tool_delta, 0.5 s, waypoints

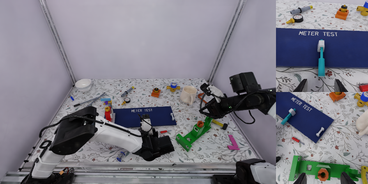R 302 455 418, -44 74 51, 76 0 65, 48. L 32 596 407, -1 41 91, 100 -5 4, 38. Camera 660, -1 64 77, 100 2 0

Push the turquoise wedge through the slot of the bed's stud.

R500500500500500500501 L492501512501497502501
